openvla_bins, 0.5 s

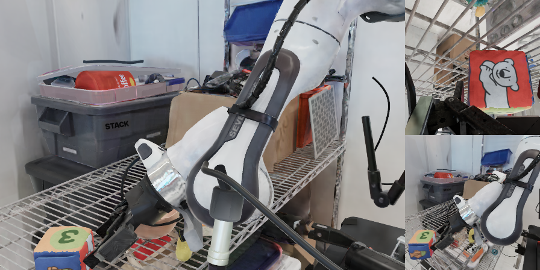R -189 198 707, -74 65 17, 3 29 -96, 88. Camera 447, 0 -96 -28

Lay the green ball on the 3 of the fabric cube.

186 98 179 156 85 60 254
